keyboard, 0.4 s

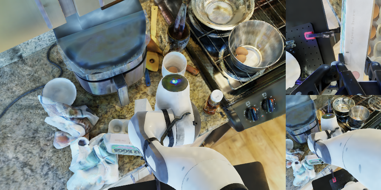R 69 1172 231, -3 96 -26, 6 27 96, 33. Camera 1284, 0 95 32, 100 0 0

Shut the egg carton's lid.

> d2 f3 w11 k6 j1 x6
